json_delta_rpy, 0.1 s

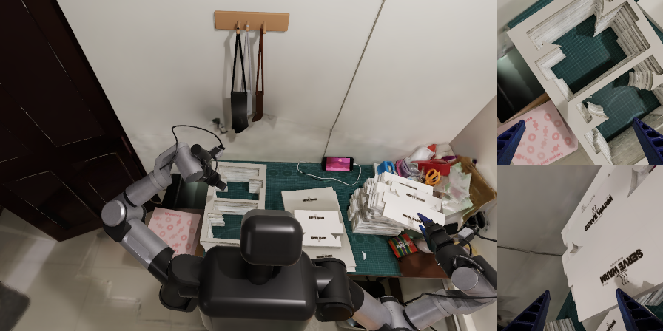R 252 -605 366, 91 0 -41, -37 -42 -83, 63. L 412 173 343, 35 -24 -91, -57 -82 0, 103. Camera -186 34 1368, 55 0 -84, 3 -100 2

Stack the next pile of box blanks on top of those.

{"right": {"position": {"x": -9.2, "y": -0.7, "z": -3.9}, "rotation": {"roll": 5.1, "pitch": 0.5, "yaw": -2.4}, "grip": 0.52}}
